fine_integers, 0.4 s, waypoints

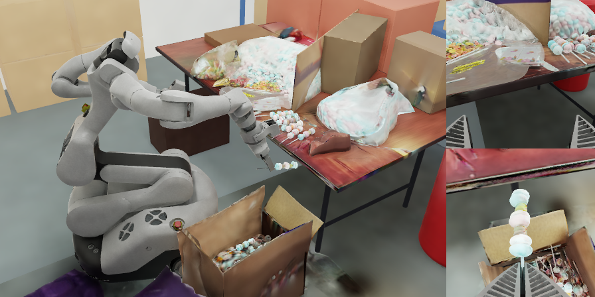R 537 -230 617, 41 11 -90, 22 -97 -1, 2. L 341 267 625, 93 2 -35, 1 -100 -2, 119. Camera 165 -1605 1674, 11 82 -56, 99 -13 0
53747,-23041,61745,-29890,-3317,-6651,164,34122,26717,62499,-25671,29,-17721,11910

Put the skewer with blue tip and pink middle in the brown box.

50069,-29579,46591,-30133,-3798,-5162,0,34122,26717,62499,-25671,28,-17721,11911
